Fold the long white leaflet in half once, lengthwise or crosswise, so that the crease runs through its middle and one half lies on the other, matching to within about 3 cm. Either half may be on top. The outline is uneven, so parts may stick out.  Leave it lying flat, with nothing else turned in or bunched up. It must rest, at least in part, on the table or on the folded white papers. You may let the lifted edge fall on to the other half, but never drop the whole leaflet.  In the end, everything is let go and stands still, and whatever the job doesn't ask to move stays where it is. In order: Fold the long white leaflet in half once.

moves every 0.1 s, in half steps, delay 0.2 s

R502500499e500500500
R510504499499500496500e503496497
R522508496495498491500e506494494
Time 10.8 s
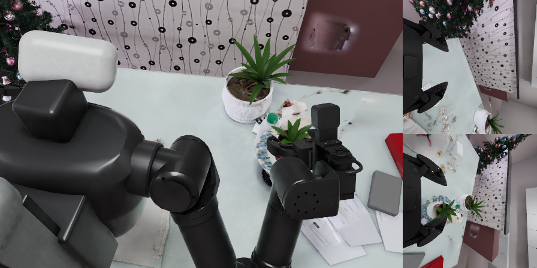C556 R561688384485559579598500519093e530700292 L354722459546559567582502443093e355712346

R534512494492498488500e510488492
R542516494490496484500e513486489
R552520490489494481500e512484487
R559524488486494477500e514480486
R565526486483492474500e518478485
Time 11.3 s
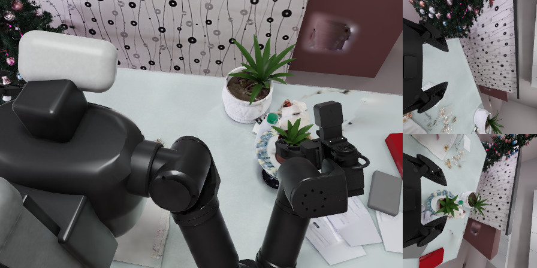C556 R569691383489564576597490522093e532697291 L354722459546559567582502443093e355712346

R568530482480490473500e520474485
R573532479479490471500e520472485
R575536478477486470500e522470484
R574538476475484471500e524468485
R573540472473482471500e525466487
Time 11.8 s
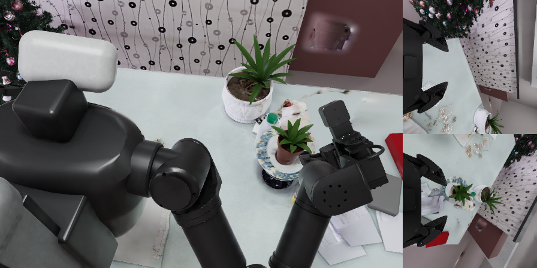C556 R586697379501577564589470534093e536692287 L354722459546559567582502443093e355712346

R572542469470480470500e525466487
R568544465469478471500e526464489
R563546463468476475500e525464491
R561548462467474478500e525464493
R556548459467472478500e524464496
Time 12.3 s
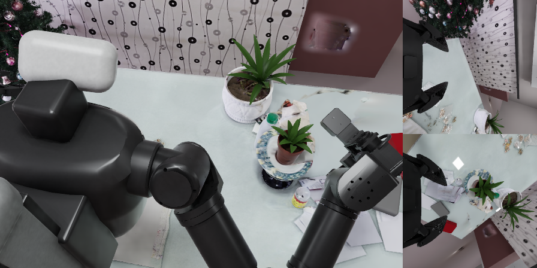C556 R603707372514588545570459558093e542683284 L354722459546559567582502443093e355712346

R548548456467472480500e522466496
R543548453467472484500e521468499
R540546450466472487500e522468501
R536542451468472488500e520470502
R527540450470474492500e518472502
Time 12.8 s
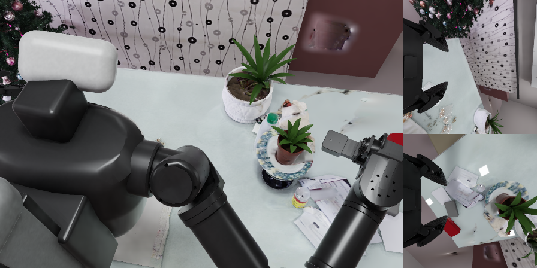C556 R616718361522595523544469584092e548675283 L354722459546559567582502443093e355712346

R523536452473476495500e516474503
R520532455475478496500e514476504
R516528456478480497500e512480504
R510524463480482498500e510484505
R508518470483488500500e510486503
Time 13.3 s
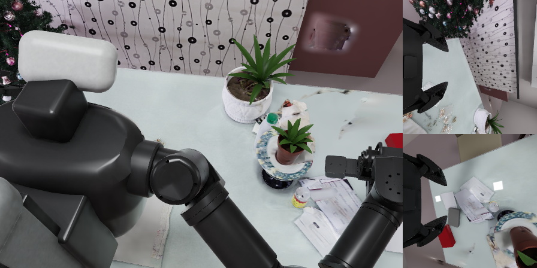C556 R622727350525597505522489597092e552669284 L354722459546559567582502443093e355712346

R507512476487492500500e508490504
R504508486494494500500e503494501
R502504493e500498500
hold
hold
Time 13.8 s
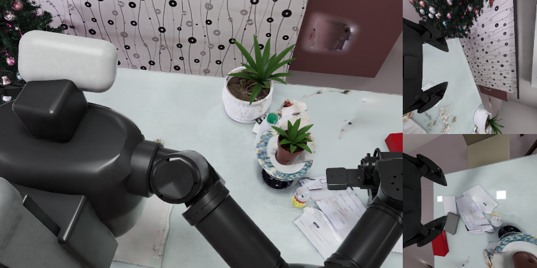C556 R624730344525597497513499599092e554666285 L354722459546559567582502443093e355712346

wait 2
R503506503e501500502
R508522510502498499500e505500509
R512544521503494501500e512502517
R517564526503492503500e517502526
R521578529505490502500e519500531
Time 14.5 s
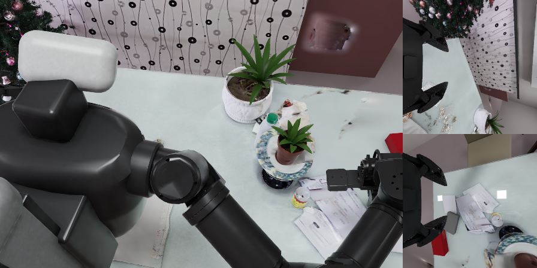C556 R625733345526597499511498599092e555666286 L354722459546559567582502443093e355712346

R522588522503488501500e521498535
R523592511500486500500e524498538
R525590500500486500500e523496541
R527584486498486501500e523492543
R528572471496486501500e523490543
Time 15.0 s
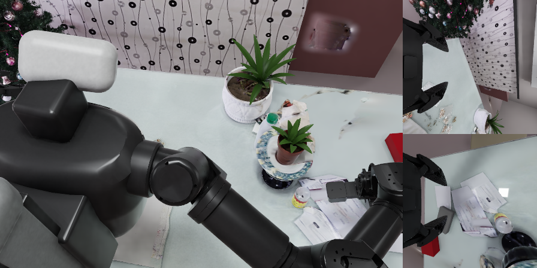C556 R631753352526597505500494600092e560666294 L354722459546559567582502443093e355712346

R530558460494486500500e520488540
R531544451493488498500e516488535
R529530450493490498500e514488529
R525518451494492500500e510488524
R520508461496494499500e509492518
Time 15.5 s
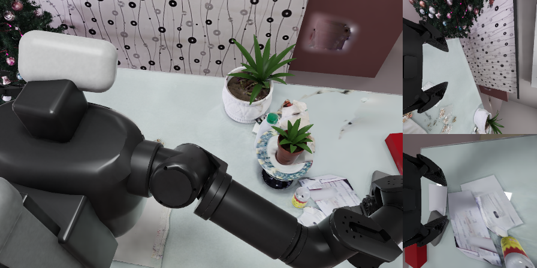C556 R639768344525597506487497599092e565663304 L354722459546559567582502443093e355712346

R513502476e505494509
R502502489e501498504
R501502496
hold
hold
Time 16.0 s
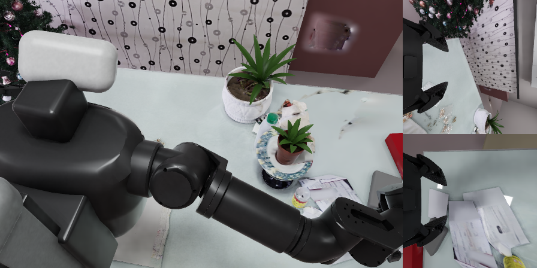C556 R642770337525597505484500599092e567661307 L354722459546559567582502443093e355712346

hold
hold
R501504502500500500460
R501508504500500500460
R501510504500500500460
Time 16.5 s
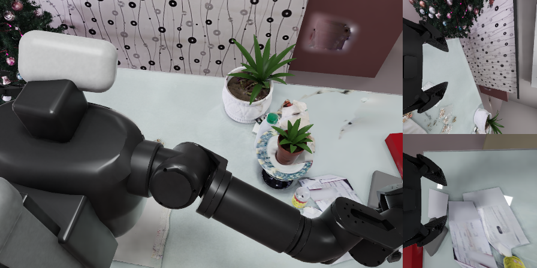C556 R642770337525597505484500599090e567662307 L354722459546559567582502443093e355712346

R501510502500500500461
R501508502500500500476
R501506502500500500485
R501504502500500500495
R500506500
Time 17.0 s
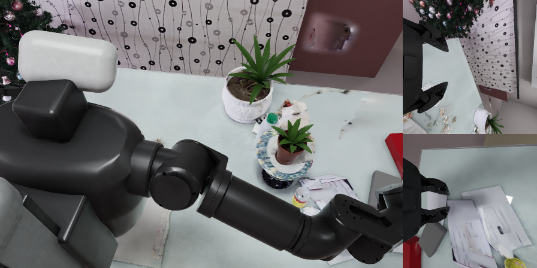C556 R643772338525597505484499599035e567663309 L354722459546559567582502443093e355712346

R500506500
R499508498
R499508498
R497508499
R497508499
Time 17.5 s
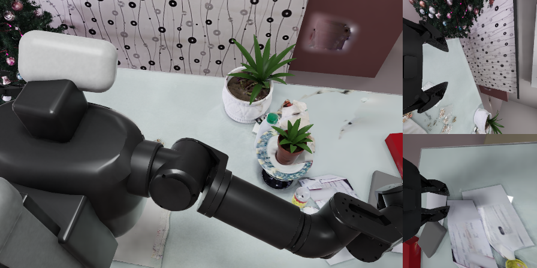C556 R643773338526597505484499599032e567663310 L354722459546559567582502443093e355712346

R497508497
R497508497
R497510499
R497510499
R496510499
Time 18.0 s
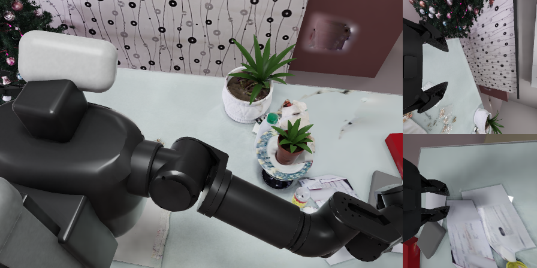C556 R643774338526597505484499599032e567664310 L354722459546559567582502443093e355712346

R495510498
R495508498498500501467
R496504499498500501467
R497504499500500500477
R496504499500500500492
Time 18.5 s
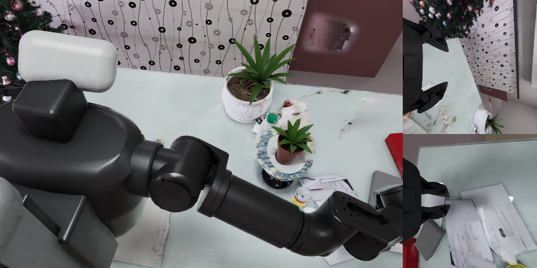C556 R643775338526597504484500599016e567665311 L354722459546559567582502443093e355712346

R496504499501500502492
R498502501501500502492
hold
hold
hold
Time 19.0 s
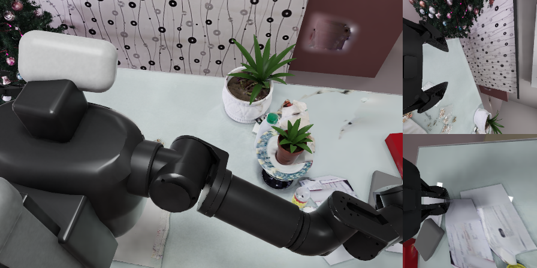C556 R643776338525597504484500599008e567665311 L354722459546559567582502443093e355712346

hold
hold
hold
hold
hold
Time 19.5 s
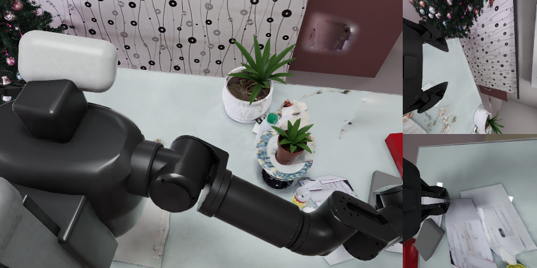C556 R643776338525597505484500599008e567665311 L354722459546559567582502443093e355712346

R500488500501500496509
R499476503503500490500
R497470499503498490500
R495472498503498490500
R496472501503496490500
R496468508505496490500
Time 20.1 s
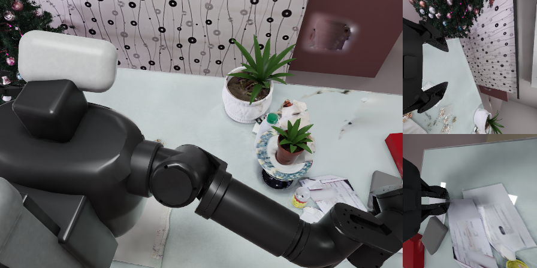C556 R643771339531595506483499599009e565662303 L354722459546559567582502443093e355712346

R499468509505496490500
R496468508505496490500
R498468507505496490500
R498480505504498494500
R498480507502498495500
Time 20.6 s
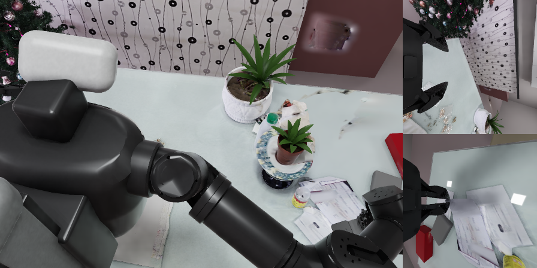C556 R642764340539592511480497598009e560662292 L354722459546559567582502443093e355712346

R498476511504494492500
R495472515506492492500
R492472513504492492500
R495470515504494492500
R496470514505494490500
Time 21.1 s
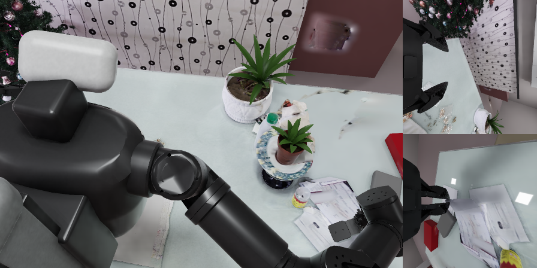C556 R641759342543589515475495597009e557662286 L354722459546559567582502443093e355712346

R498480507504496494500
R493484511503494497500
R493478517502492495500
R490476519502492495500
R490476519503492497500
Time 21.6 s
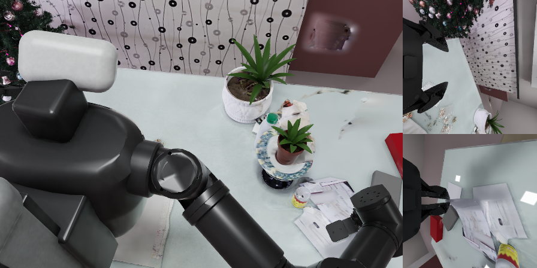C556 R640754345547586520469494595009e554662282 L354722459546559567582502443093e355712346

R491476518503492497500
R491474518502492495500
R490478520503492497500
R489480523503492497500
R489482523503492497500
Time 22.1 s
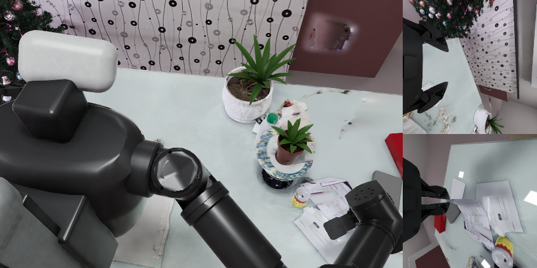C556 R637748350548584526462493592009e552661280 L354722459546559567582502443093e355712346

R487482524504490499500
R488482521502490499500
R490480520501492497500
R488484525504492499500
R486488526504490499500
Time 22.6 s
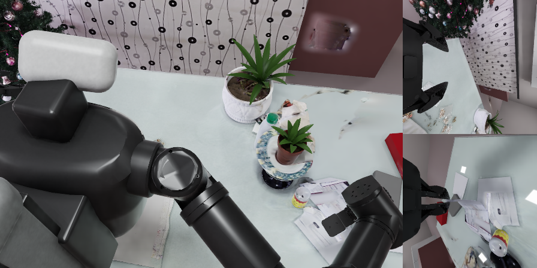C556 R634744355547583531455492589009e552660279 L354722459546559567582502443093e355712346

R487490524502490499500
R486488526501490502500
R487486528503490501500
R487486530502490499500
R486492526500490500500
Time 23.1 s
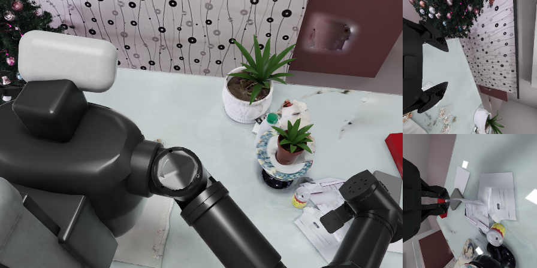C556 R631742361544582536448490585009e552659279 L354722459546559567582502443093e355712346

R487494530501490502500
R487496530503490503500
R487496530503490503500
R486498526501490502500
R487498528501490502500
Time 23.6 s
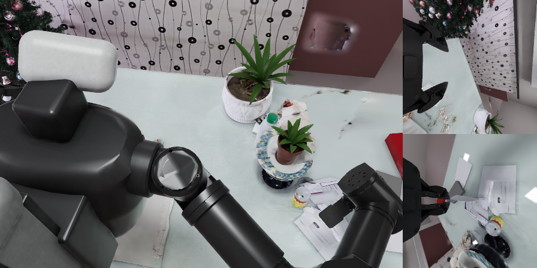C556 R627740368539582541442487580009e554658281 L354722459546559567582502443093e355712346

R486502526501490504500
R486506526502492506500
R486508526500492506500
R485508529500492506500
R485506529501492504500
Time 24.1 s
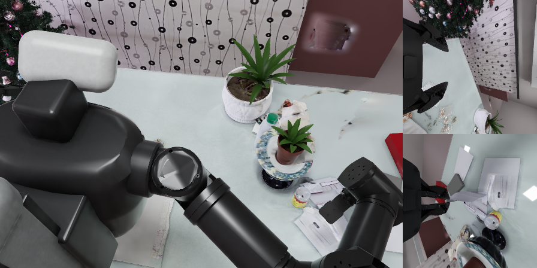C556 R624741374533583545436484575009e557657284 L354722459546559567582502443093e355712346

R487506524501492504500
R488510521502494506500
R491514522502494506500
R489518523502494506500
R488518521502494506500
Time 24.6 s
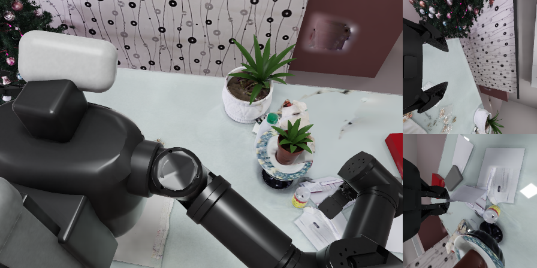C556 R620743380526584548432480571009e559657288 L354722459546559567582502443093e355712346

R488520521502494506500
R491514516501496504500
R492516513499496504500
R494518513502496506500
R495518515502496506500
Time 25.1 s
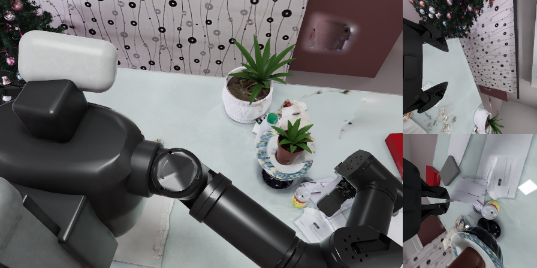C556 R617748385520584551430476567009e562656292 L354722459546559567582502443093e355712346

R495516510501496504500
R494514513501496504500
R495514510
R495512510501498504500
R494510508
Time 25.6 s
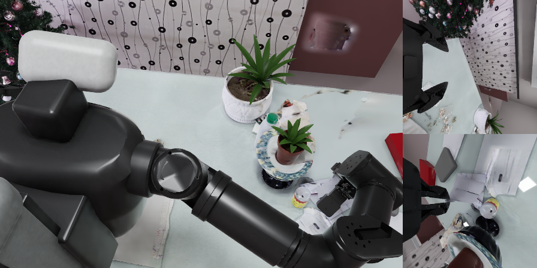C556 R616752387515584552429472565009e564656296 L354722459546559567582502443093e355712346

R498510507501498504500
R496508508
R500504506
R498504505499498503500
R498506505
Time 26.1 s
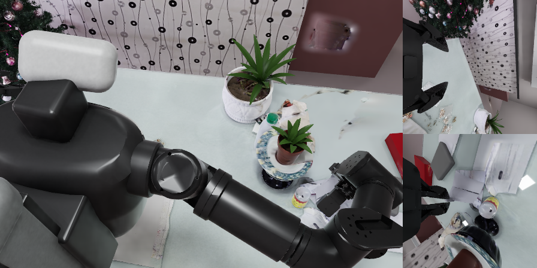C556 R615754389511584553429469563009e565655299 L354722459546559567582502443093e355712346

R498506505
R498506505
R498504507498498501500
R498504507
R499502504
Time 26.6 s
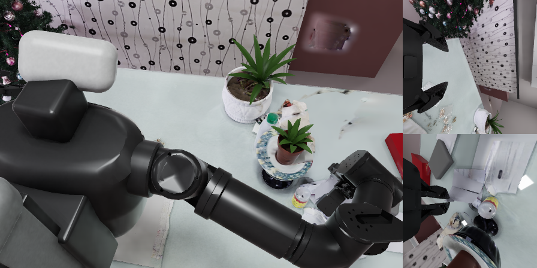C556 R614756389510584553429469563009e566655301 L354722459546559567582502443093e355712346

R499504503501498502500
R499504504
R499504504
R498504505498500501500
R498502505
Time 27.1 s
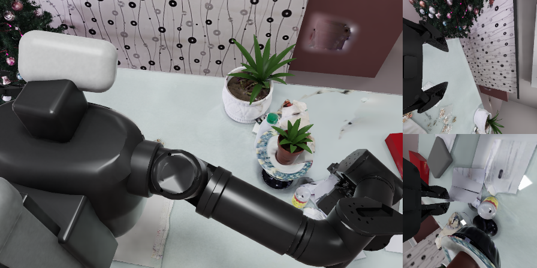C556 R614757390508585553428469562009e567654303 L354722459546559567582502443093e355712346

R499502504
R499504503499498503500
R499504504
R501502504
hold
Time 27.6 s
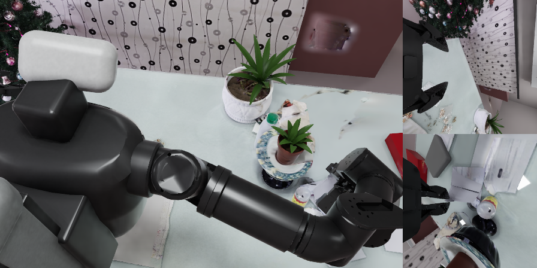C556 R614758391507585552428469562009e568653304 L354722459546559567582502443093e355712346

hold
R499498504
R499498504
hold
hold
hold
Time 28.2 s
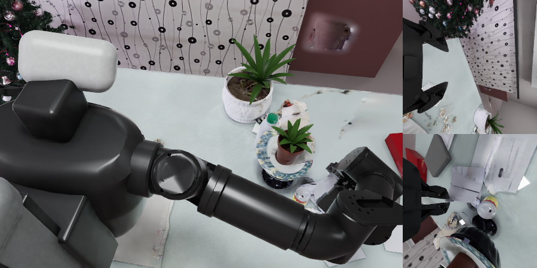C556 R614758391507585552428468562009e568653305 L354722459546559567582502443093e355712346

R500500500500500500526
R500500500500500500526
R500500500500500500520
R500500500500500500508
hold
hold
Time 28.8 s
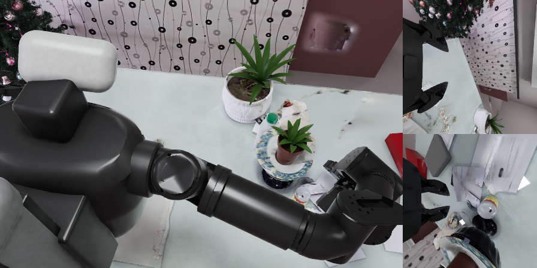C556 R614758391507585552428468562033e568653305 L354722459546559567582502443093e355712346

hold
hold
R500488500500500500540
R500476500500500500540
R501474502502500499540
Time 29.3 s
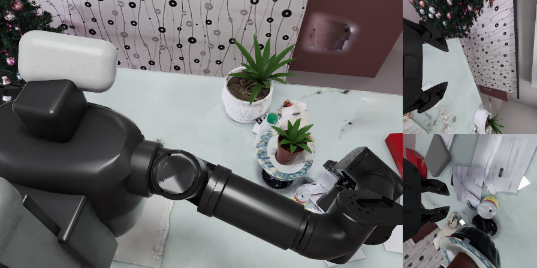C556 R614758391507586551428469562038e568653305 L354722459546559567582502443093e355712346

R503476497502500499530
R505476490500500500519
R509472488500502500510
R509470490
R506480492
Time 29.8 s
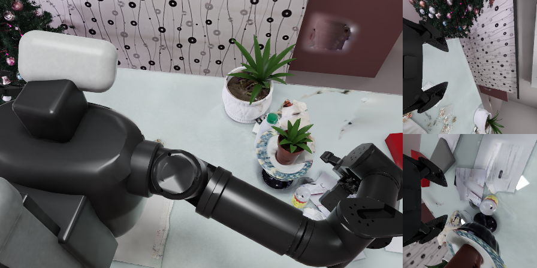C556 R614752390506586551428468562090e567654302 L354722459546559567582502443093e355712346

R507480491
R507480485
R511474483
R509474484
R509478488
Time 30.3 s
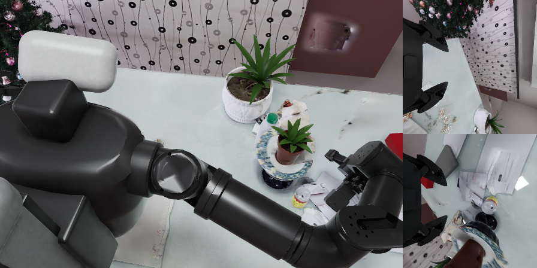C556 R616747388507586551428469562091e566654300 L354722459546559567582502443093e355712346

R504490494
R501498496
R501500496
R501500496
hold
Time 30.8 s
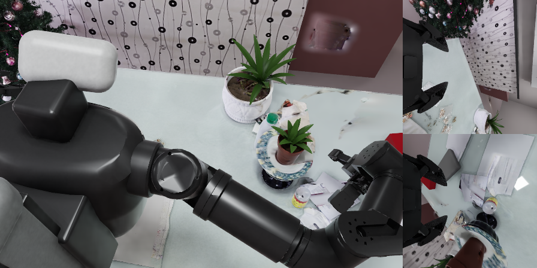C556 R617743386507585552428468562091e565654298 L354722459546559567582502443093e355712346

hold
hold
hold
hold
hold
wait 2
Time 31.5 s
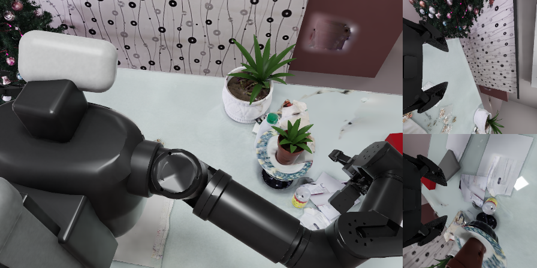C556 R617743386507585552428468562091e565654298 L354722459546559567582502443093e355712346

hold
hold
hold
hold
hold
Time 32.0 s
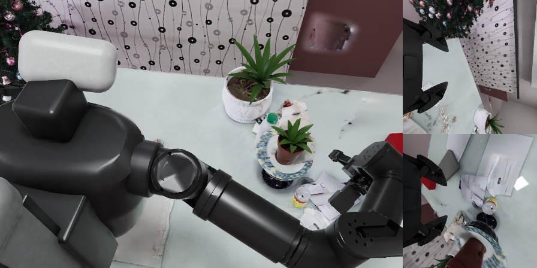C556 R617743386507585552428468562091e565654298 L354722459546559567582502443093e355712346

hold
hold
hold
hold
hold
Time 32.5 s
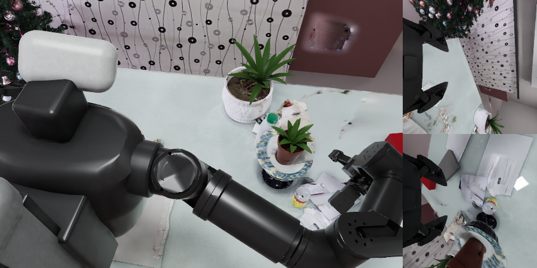C556 R617743386507585552428468562091e565654298 L354722459546559567582502443093e355712346

done
